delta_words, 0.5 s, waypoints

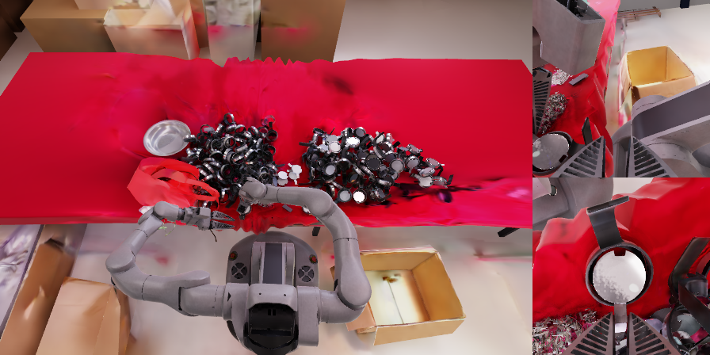R -97 1380 730, -8 93 36, -89 -22 39, 13. L -174 1335 578, 84 54 6, -1 12 -99, 23. Camera 1425, 0 85 53, 100 0 0

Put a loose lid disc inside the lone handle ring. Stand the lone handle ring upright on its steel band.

R right 2 down 1 away 2 tipaway 0 open 11 L open 1
